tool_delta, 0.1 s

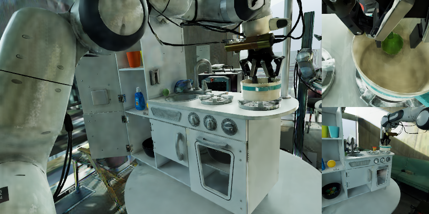R 340 133 700, 18 97 14, 63 0 -78, 49. Camera 204, -3 24 97, 99 10 0

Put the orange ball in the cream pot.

R491491448500500501502
